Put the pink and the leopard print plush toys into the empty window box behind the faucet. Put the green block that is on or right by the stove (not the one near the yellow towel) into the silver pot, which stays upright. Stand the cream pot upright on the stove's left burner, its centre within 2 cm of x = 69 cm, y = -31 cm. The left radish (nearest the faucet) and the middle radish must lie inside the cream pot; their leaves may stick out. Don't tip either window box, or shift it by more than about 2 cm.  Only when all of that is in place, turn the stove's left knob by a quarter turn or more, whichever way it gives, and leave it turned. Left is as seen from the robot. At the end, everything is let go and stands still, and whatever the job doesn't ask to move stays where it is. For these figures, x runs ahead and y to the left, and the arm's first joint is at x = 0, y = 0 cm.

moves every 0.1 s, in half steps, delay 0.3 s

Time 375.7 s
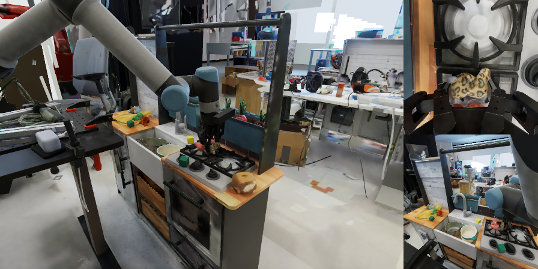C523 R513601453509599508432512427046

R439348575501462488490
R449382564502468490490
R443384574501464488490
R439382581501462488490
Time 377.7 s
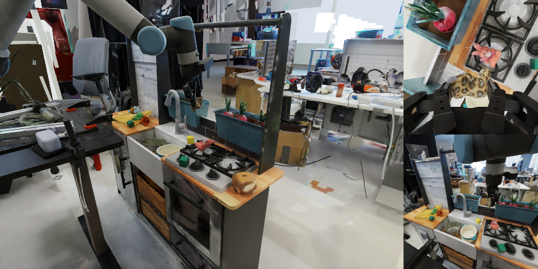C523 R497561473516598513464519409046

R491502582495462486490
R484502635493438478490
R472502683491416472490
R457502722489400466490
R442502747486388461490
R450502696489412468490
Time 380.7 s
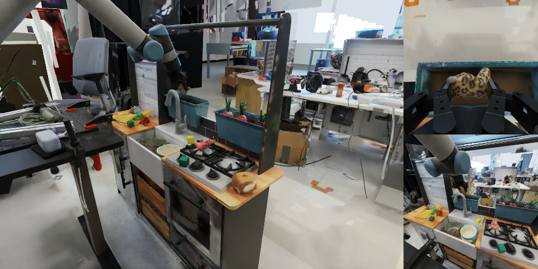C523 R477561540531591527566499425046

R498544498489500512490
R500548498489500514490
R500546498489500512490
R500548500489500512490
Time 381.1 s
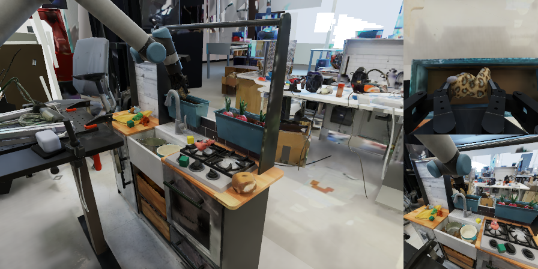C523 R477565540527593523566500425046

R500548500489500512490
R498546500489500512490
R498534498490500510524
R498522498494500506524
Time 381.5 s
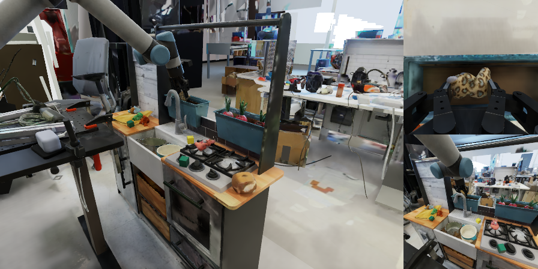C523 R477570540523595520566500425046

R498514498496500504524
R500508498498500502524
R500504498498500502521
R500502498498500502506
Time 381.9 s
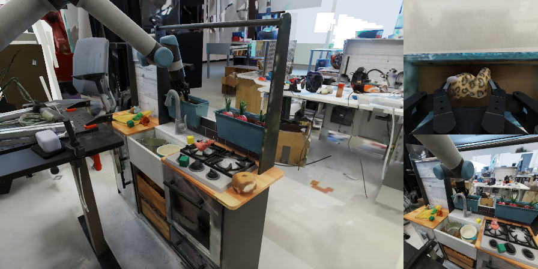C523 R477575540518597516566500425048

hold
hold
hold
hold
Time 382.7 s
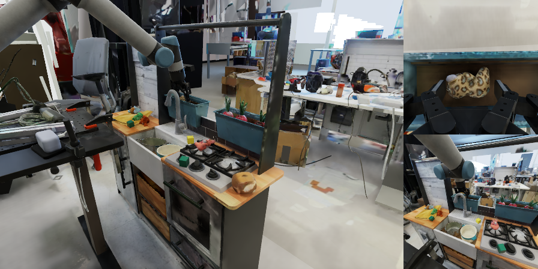C523 R477575540517598514566500425070

R502438490513500485500
R506406456515500481500
R513380423517500479500
R519372387513500483500
R516398403509500488500
R517400387508500490500
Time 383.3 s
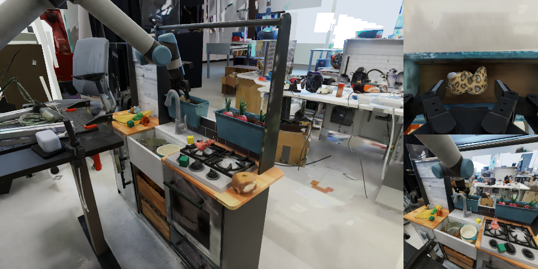C523 R477570538521596518566500425070

R517410391506500492500
R517414389506500494500
R514432413504500496500
R509452440
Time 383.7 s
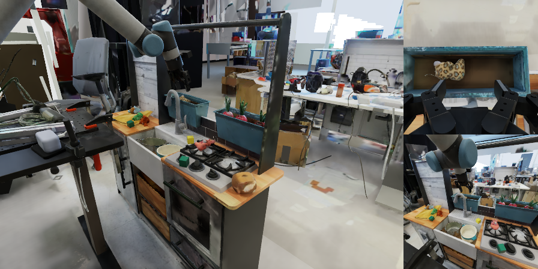C523 R479559528526594522566499425070

R504470464
R501482480
R500488490
R500492494
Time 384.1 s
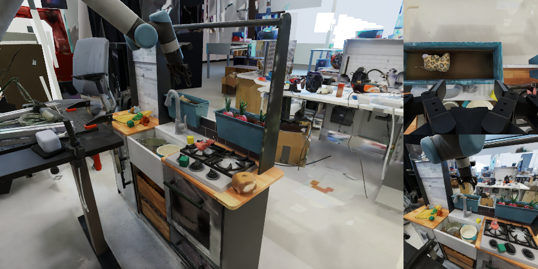C523 R481550515528593524566499425070

R500496498
hold
hold
hold
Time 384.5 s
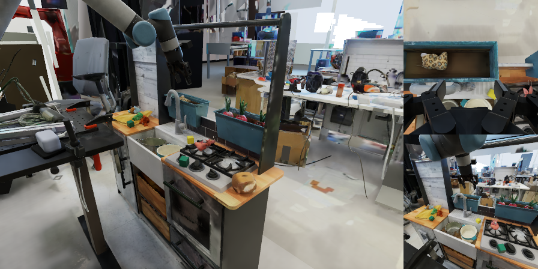C523 R481548513528593524566499425070

R500502502
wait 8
R519528473496500502500
R560592397485502513500
R604674297471502527500
R596662310473502525500
R574628345479500521500
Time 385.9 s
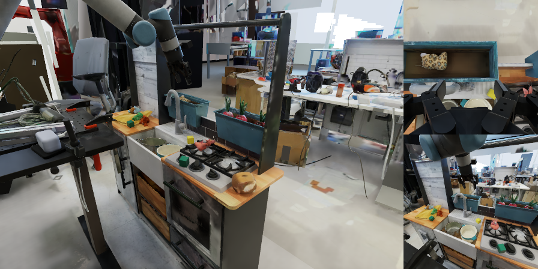C523 R482549513528593524566499425070

R571662297475500529500
R551624342483500523500
R551662292479498531500
R535624338485498525500
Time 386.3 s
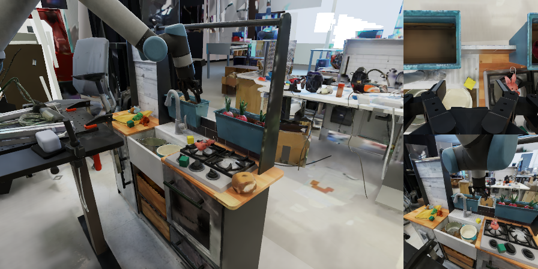C523 R493567493519597514566498425070

R528616347487498523500
R516580393491498516500
R509552430494500510500
R506528458496500506500
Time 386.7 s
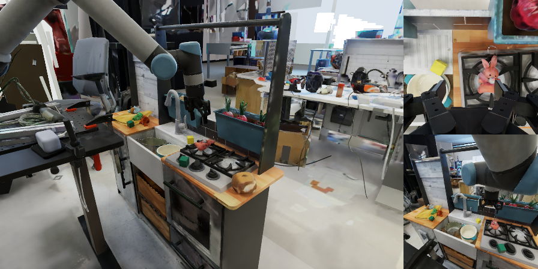C523 R499583472508600506567499425070

R503514478
R501506486
R502504492
R502502494
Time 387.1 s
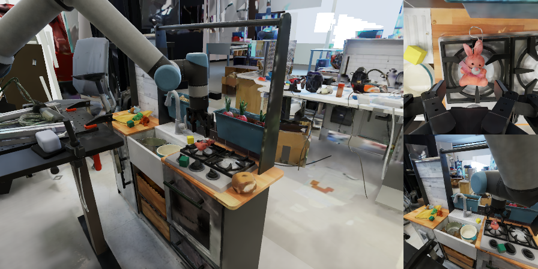C523 R500591462503600503567500426070

hold
hold
hold
hold
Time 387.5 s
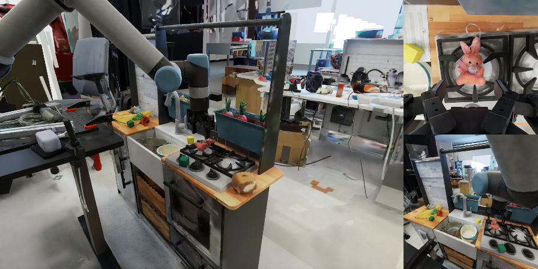C523 R500592461502600502567500426070

hold
R500510504
R502522504
R504534506500502500500
R506542508
R506538508
R504540508
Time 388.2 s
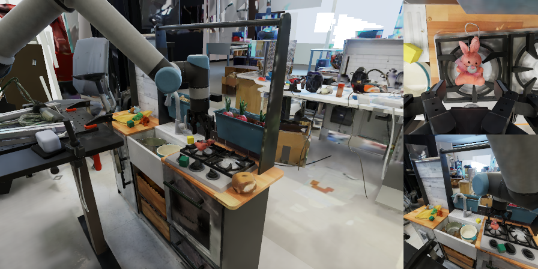C523 R500593460502600502567500426070

R504542506
R502544506
R502544506
R500534506500502498460
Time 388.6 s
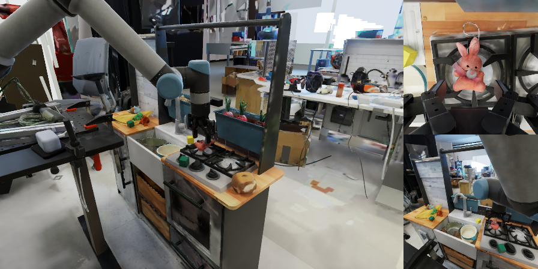C523 R501597461502600502566500425070

R500522506500502498460
R500512506500502498460
R500506504
R498504504500500500460
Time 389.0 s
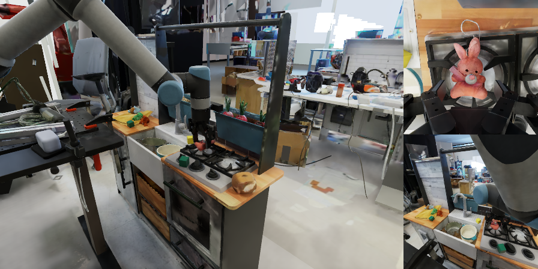C523 R501602461502600502566500425070

R498502504500500500460
R498502504500498500463
R498502504500498500463
R498500502500500500463
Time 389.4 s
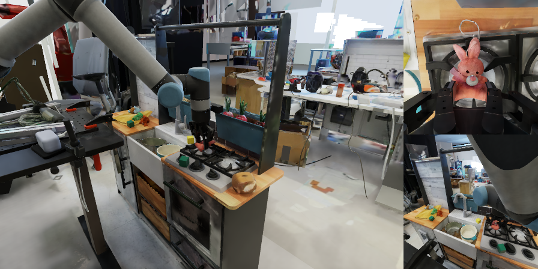C523 R502603461503600502565500424037

hold
hold
hold
hold
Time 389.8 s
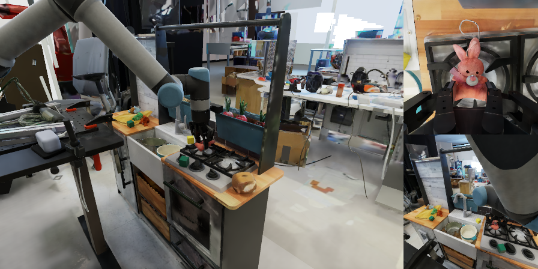C523 R502604462503600502566500425037

R494468500
R490436500502498500490
R484392509502488496490
R481358517504480492490
R479342527507466486490
R478336537509456482490
R478336543509450480490
R478338545509446478490
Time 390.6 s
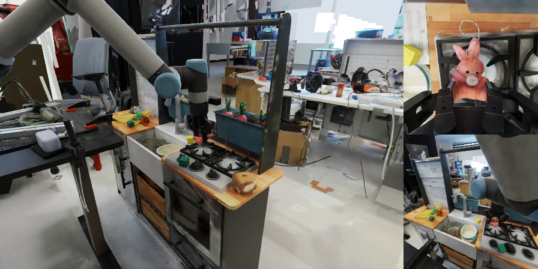C523 R500596462503600503567500426037

R480352543509450478490
R482368539509454480490
R487402529507466486490
R493434518504478490490
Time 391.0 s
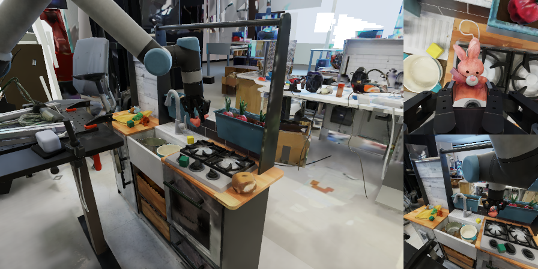C523 R497575467510599508581497442037

R496460510502488494490
R500476506502494496490
R502484504
R502488502
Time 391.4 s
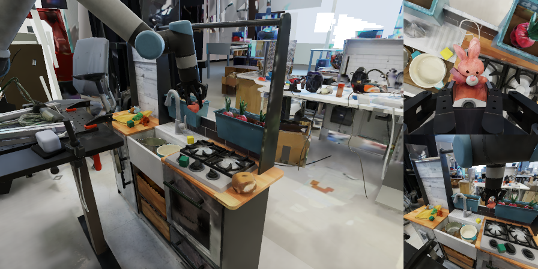C523 R495564470514598513588493454037

R502490502
R502492500
R502496500
hold
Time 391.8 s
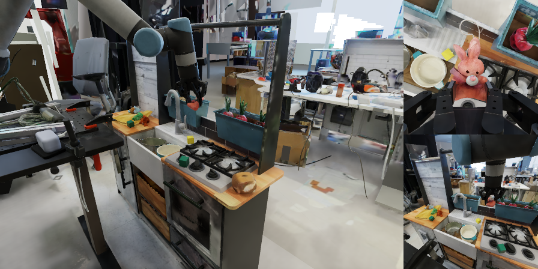C523 R495562471515598514590492456037

hold
hold
R500502504498498500490
R503502516498488496490
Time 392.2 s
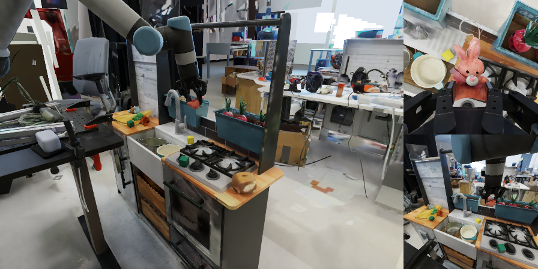C523 R495561471516598514590492456037

R506502536498474492490
R509502562495456486490
R510502588493438480490
R511504610491424476490
R509504630491412470490
R506504644489404468490
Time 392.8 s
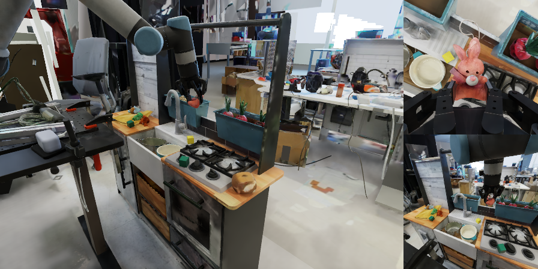C523 R495560475517597514593489465037

R502504652486400465490
R497504654486398465490
R492502650484402465490
R488502643485408467490
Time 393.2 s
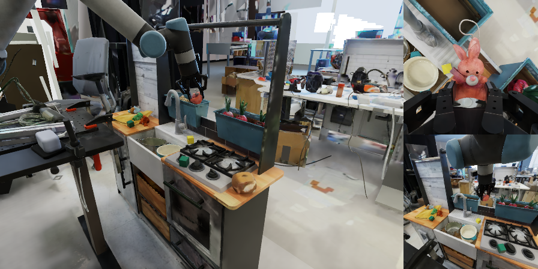C523 R496560489523596518597477499037

R485502629487418469490
R486504607489432472490
R487506581491450480490
R492506552493468486490
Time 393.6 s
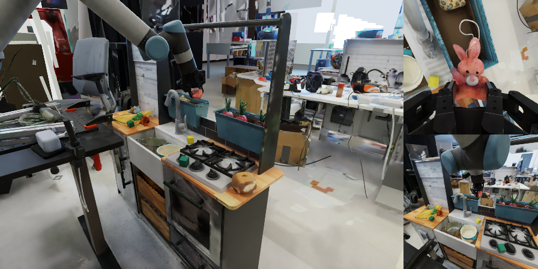C523 R496559507529593523585464538037

R495508532496482492490
R497508518498490496490
R498508510
R498508506
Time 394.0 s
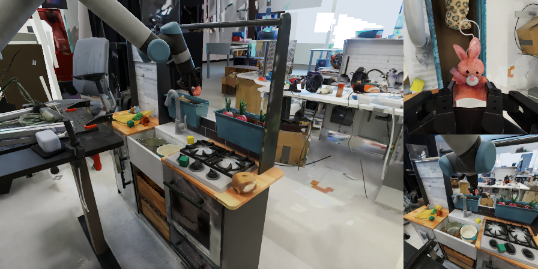C523 R495559517532591526570459558037

R500508504
R500508504
R500506502
hold
